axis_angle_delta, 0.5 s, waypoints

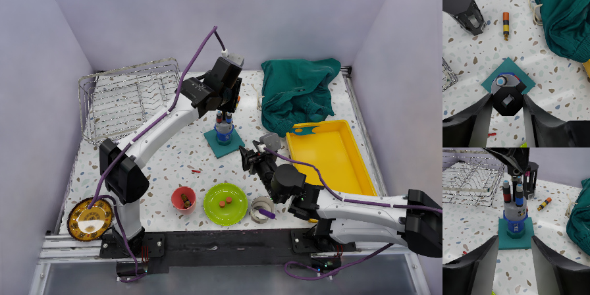R 239 -64 232, 92 38 -1, 38 -92 0, 40. L 386 -5 249, 69 -25 -68, -34 -94 0, 34. Camera -178 23 961, 49 -1 -87, -3 -100 0

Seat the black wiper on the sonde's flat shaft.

right position: 0.0 0.0 0.0; gripper: 4.1
left position: 0.3 0.5 -0.2; rotation: 0.12 -0.35 0.93 1.1; gripper: 0.0
